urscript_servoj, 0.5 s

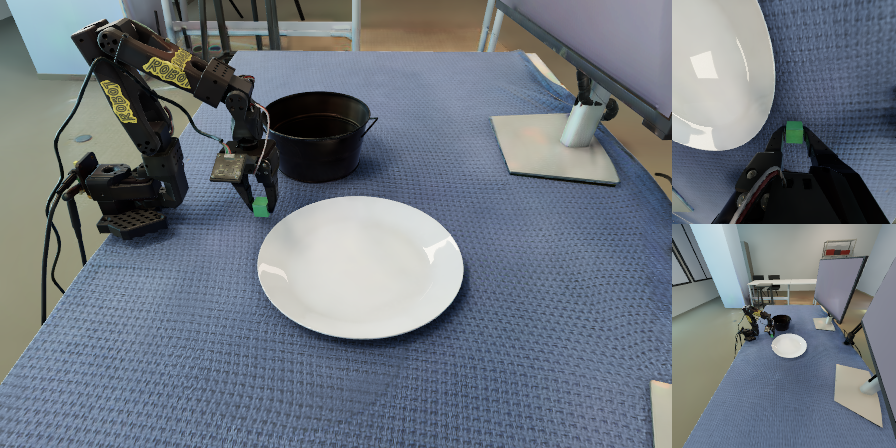R joints -2 -16 50 55 -8, 151 2 28, 3 -3 -100, -99 15 -4, 18. Camera 263 -489 388, -2 78 -63, 100 2 -2
servoj([-0.0346, -0.2811, 0.8666, 0.9635, -0.1456])
rq_move(214)

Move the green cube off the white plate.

servoj([-0.0557, -0.2917, 0.9492, 0.9048, -0.1033])
rq_move(162)
